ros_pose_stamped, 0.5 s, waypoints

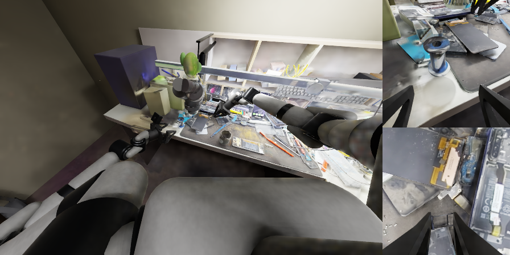R 608 -108 39, 8 56 -82, 99 -13 1, 24. L 465 168 56, 68 -66 -32, -70 -71 0, 73. Base. Camera 63 58 489, 69 -1 -72, 0 -100 2
right_pose: {position: {x: 0.6083, y: -0.1084, z: 0.0387}, orientation: {x: -0.715, y: -0.632, z: -0.227, w: 0.194}}
right_gripper: {position: 0.0243}
left_pose: {position: {x: 0.4649, y: 0.1680, z: 0.0555}, orientation: {x: 0.752, y: -0.306, z: 0.539, w: 0.222}}
left_gripper: {position: 0.0727}
base: {forward: 0.0000, left: 0.0000, turn_left: 0.000}

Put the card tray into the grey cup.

right_pose: {position: {x: 0.4817, y: -0.1414, z: 0.0807}, orientation: {x: -0.814, y: -0.533, z: -0.191, w: 0.131}}
right_gripper: {position: 0.0200}
left_pose: {position: {x: 0.4649, y: 0.1680, z: 0.0555}, orientation: {x: 0.753, y: -0.306, z: 0.539, w: 0.221}}
left_gripper: {position: 0.0744}
base: {forward: 0.0000, left: 0.0000, turn_left: 0.001}
